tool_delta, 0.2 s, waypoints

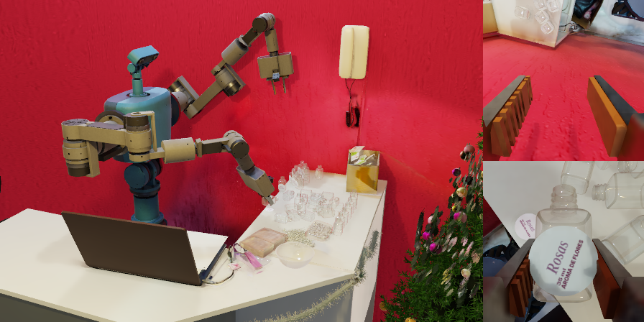R 95 758 1670, 44 86 25, 51 -1 -86, 28. L 161 458 2117, 19 98 3, -97 18 17, 34. Camera 821, 0 34 94, 100 0 0

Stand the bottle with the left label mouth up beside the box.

R499500502500500500497 L532476525507497489500
